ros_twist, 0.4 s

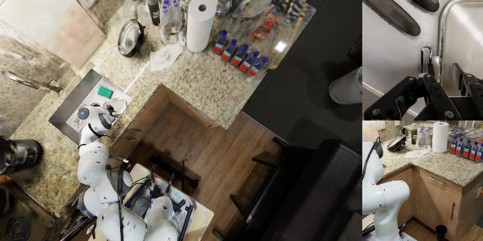R 370 672 24, 11 8 -99, 79 60 14, 28. Camera 503 132 1082, 8 6 -99, 51 -86 -1

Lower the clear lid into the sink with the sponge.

twist: {linear: {x: -0.008, y: -0.010, z: 0.112}, angular: {x: 0.00, y: 0.00, z: 0.00}}
gripper: {position: 0.028}
